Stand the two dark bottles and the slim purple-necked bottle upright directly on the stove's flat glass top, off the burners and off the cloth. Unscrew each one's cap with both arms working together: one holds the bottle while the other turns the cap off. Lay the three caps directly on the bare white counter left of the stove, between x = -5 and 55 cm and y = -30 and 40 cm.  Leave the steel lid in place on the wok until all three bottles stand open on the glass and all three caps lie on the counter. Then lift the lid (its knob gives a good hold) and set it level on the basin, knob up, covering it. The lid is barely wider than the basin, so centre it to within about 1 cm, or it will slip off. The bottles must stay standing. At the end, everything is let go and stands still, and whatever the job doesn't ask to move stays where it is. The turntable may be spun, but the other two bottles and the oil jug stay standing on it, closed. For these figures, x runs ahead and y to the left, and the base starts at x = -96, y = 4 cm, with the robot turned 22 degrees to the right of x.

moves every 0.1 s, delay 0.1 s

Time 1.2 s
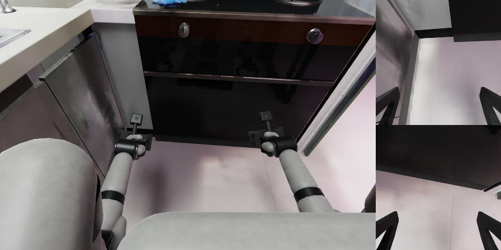C546 R584654382513565575598478501089e574602265 L445657381488566574598520499089e455603264

R499480499e500478499 L499475502e500478501
R500480499e500478499 L499476501e500478500
R500480499e500478499 L500475502e500478500
R499480499e500478499 L500475502e500477501
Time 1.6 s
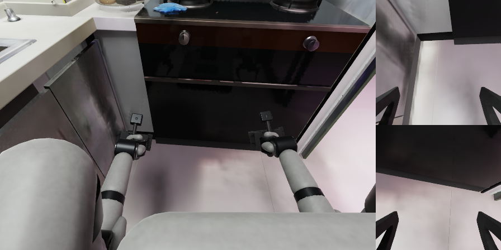C546 R584656385513565575598478502089e575603267 L446659382487566574598520499089e456605265

R500479499e500478500 L499475502e500477501
R500478500e500478500 L499475502e500478501
R500479500e500478500 L500475502e500478501
R500479499e500478500 L500476501e500478500
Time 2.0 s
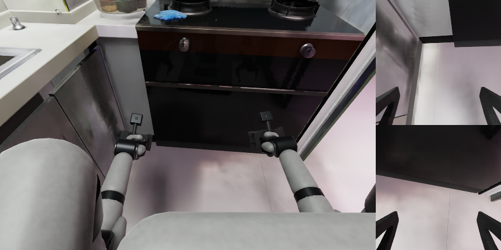C546 R582657383513565575598478502089e573605266 L444660381488566574598520499089e453607264

R500479499e500478500 L499475501e500478500
R500479500e500478500 L499475502e500478501
R499479500e500478500 L500476502e500478501
R499479500e500478500 L500475502e500478501
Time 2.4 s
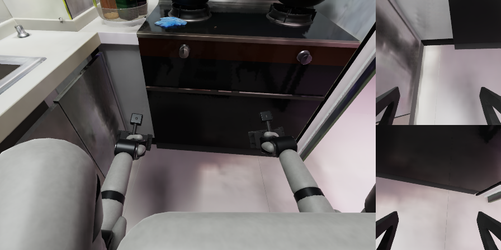C546 R587655384513565575598478502089e578603266 L449658381487566574598520499089e459604264

R500479499e500478500 L499475502e500478501
R500479499e500478500 L499475502e500478501
R500479500e500478500 L500475502e500478501
R500479500e500478500 L500475502e500478501
